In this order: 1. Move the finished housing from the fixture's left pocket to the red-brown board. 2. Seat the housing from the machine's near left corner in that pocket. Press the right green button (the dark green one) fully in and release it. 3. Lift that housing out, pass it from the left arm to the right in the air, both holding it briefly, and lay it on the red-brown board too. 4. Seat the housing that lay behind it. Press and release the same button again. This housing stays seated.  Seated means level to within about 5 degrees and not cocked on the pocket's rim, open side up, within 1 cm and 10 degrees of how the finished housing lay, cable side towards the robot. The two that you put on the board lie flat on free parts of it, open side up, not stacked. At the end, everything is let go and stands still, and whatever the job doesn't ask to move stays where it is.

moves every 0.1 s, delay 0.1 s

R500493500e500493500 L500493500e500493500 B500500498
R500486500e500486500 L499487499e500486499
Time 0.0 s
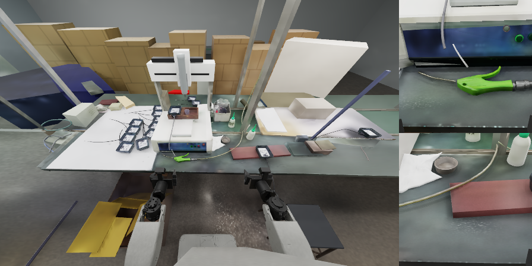C546 R577659326499538593600500501089e572645167 L452657326499537593600503500089e458644166 E500547

R500479500e500480500 L499480499e500480499
R500477500e500478500 L499478499e500477499
R500477500e500477500 L499477500e500477500
R500477500e500477500 L499477500e500477500
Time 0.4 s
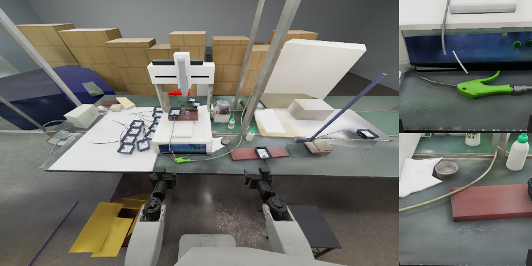C547 R577656323499538593600500501089e573643165 L452655323499537593600503500089e458642163 E500547

R500476500e500477500 L499477499e500476499
R500476500e500477500 L500477499e500476499
R500477500e500477500 L500477499e500476500
R500477500e500477500 L499477500e500477500
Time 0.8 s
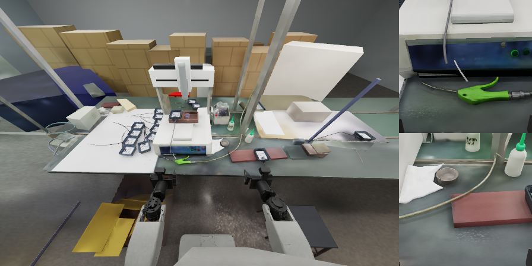C547 R575659323500538593600500499089e569645164 L451657324501537593600503498089e454645165 E500547

R500477500e500477500 L499477500e500477500
R500477501e500477501 L499477500e500477500
R500477500e500477500 L499477499e500477500
R500476500e500477500 L499477499e500476499
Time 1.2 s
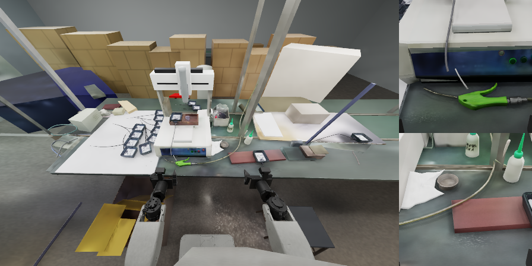C547 R577658324498538593600500502089e574644166 L452656323499537593600503500089e459644164 E500547

R500476500e500477500 L500477500e500477500
R500476500e500477500 L500477500e500477500
R500478500e500478500 L499478500e500477500
R500485500e500485500 L499485499e500484499
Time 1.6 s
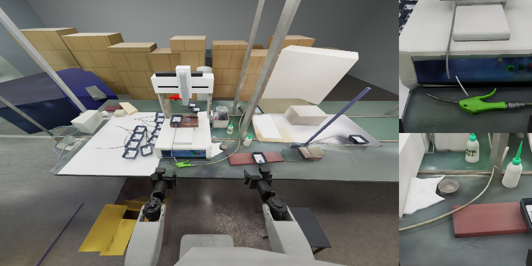C547 R579655323499538593600500501089e575642164 L454654323499537593600503500089e460642163 E500547

R500491500e500492500 L500492499e500491499
R500496500e500497500 L500497500e500496500
Re500498500 Le500498500
Re500499500 L499498500e500498500
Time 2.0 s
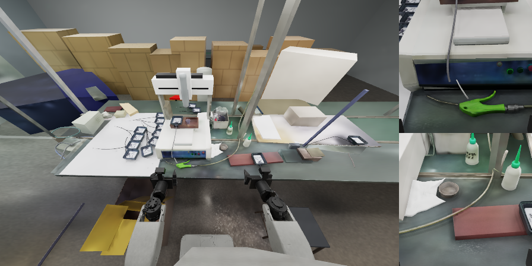C546 R577658324500538593600500500089e571645166 L452656325500537593600503499089e457644166 E500547

hold
hold
hold
hold
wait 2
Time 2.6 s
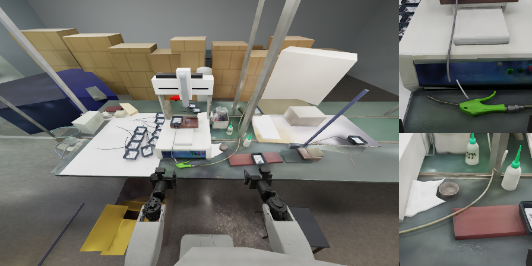C546 R577658324500538593600500500089e571645166 L452656325500537593600503499089e457644166 E500547

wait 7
B505502498
B509503498
B514504497
B518506497
B519506497
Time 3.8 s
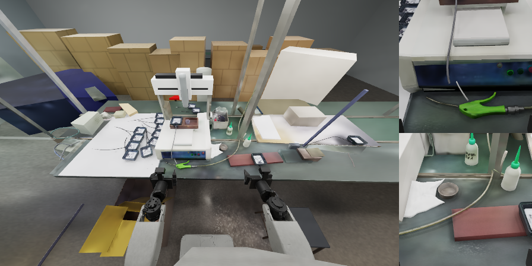C547 R576658324499538593600500501089e572644165 L451656323499537593600503500089e457644164 E500547

B520507497
B520507497
B520507497
B519507497
